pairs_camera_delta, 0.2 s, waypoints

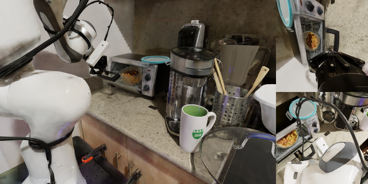R -180 -108 885, 43 52 74, -51 82 -28, 0. Camera 410, -1 -92 -39

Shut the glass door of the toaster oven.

position x=+44 y=-59 z=+35 rotation rx=-10.0 ry=-4.2 rz=+7.5 grip=-1
